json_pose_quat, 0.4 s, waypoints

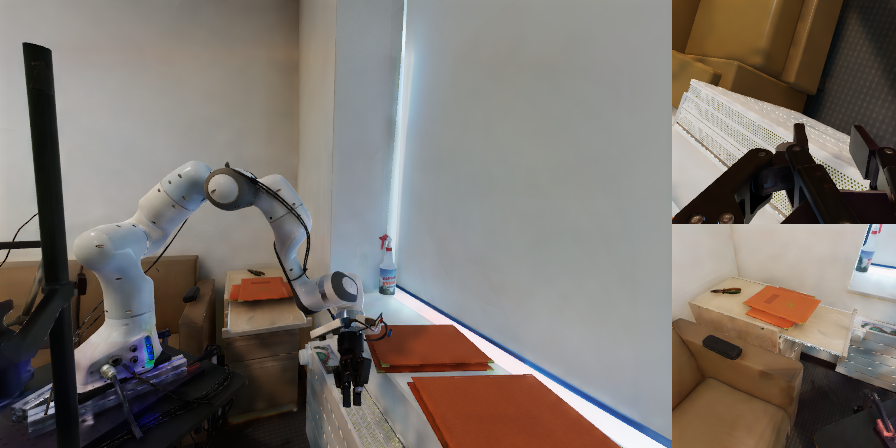R 228 -578 29, -62 -36 -70, 20 79 -58, 34. Camera -348 -858 546, 86 50 -11, 51 -86 3
{"arm": {"position": [0.228, -0.578, 0.029], "rotation": [0.287, -0.194, -0.901, 0.261], "gripper": 0.034}}

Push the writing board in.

{"arm": {"position": [0.264, -0.447, 0.020], "rotation": [0.321, -0.351, -0.879, 0.039]}}
